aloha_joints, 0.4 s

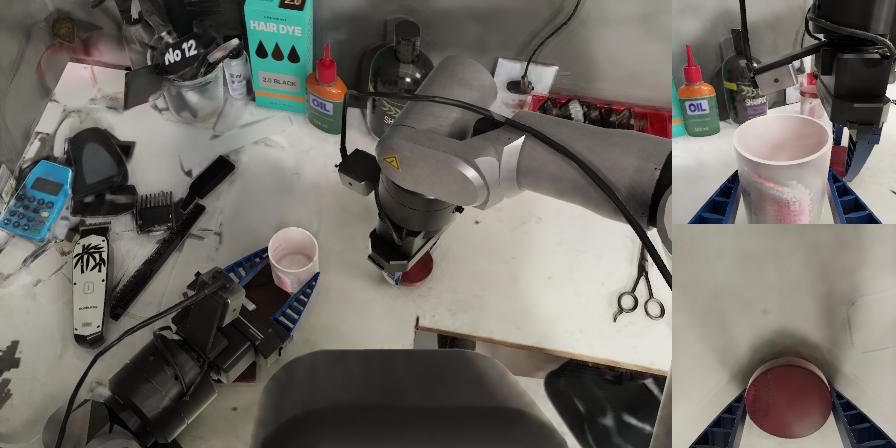R joints -111 -48 101 -83 69 -71 99, 420 -102 14, 0 0 -100, 73 -68 0, 55. L joints 9 22 -13 -136 -118 -29 -50, 381 40 86, 74 -67 0, -67 -74 0, 53. Camera -1 10 857, 49 -2 -87, -2 -100 1
[0.164, 0.385, -0.221, -2.367, -2.056, -0.510, -0.869, 0.52, -1.940, -0.830, 1.755, -1.457, 1.203, -1.241, 1.726, 0.55]

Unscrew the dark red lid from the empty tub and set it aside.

[0.164, 0.385, -0.221, -2.367, -2.056, -0.510, -0.869, 0.11, -1.936, -0.826, 1.757, -1.445, 1.198, -1.242, 1.717, 0.70]
